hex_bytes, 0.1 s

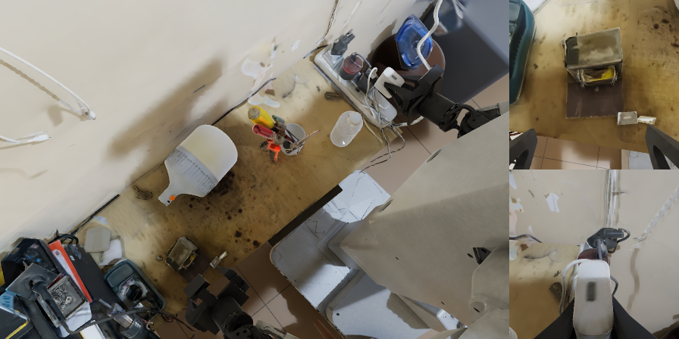R 316 837 371, -65 35 67, 71 -1 70, 23. L -108 895 -83, -50 74 44, 69 3 73, 89. Camera 970, 0 98 20, 100 0 0

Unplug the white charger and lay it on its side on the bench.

8B77857C88B784579FFFF800800800800800800000
